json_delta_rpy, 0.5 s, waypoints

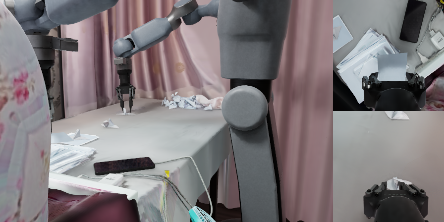R 579 -116 19, -14 15 -98, 95 29 -9, 31. L 409 536 85, 1 0 -100, -81 58 -1, 80. Camera -148 1044 294, 40 -89 -20, -91 -41 0

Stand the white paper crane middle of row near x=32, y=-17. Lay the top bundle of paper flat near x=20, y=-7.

{"right": {"position": {"x": 4.0, "y": 11.3, "z": 0.4}, "rotation": {"roll": -0.1, "pitch": -0.2, "yaw": 6.2}, "grip": 0.09}, "left": {"position": {"x": -5.8, "y": -89.9, "z": 3.3}, "rotation": {"roll": 0.0, "pitch": 0.4, "yaw": -3.8}, "grip": 0.67}}
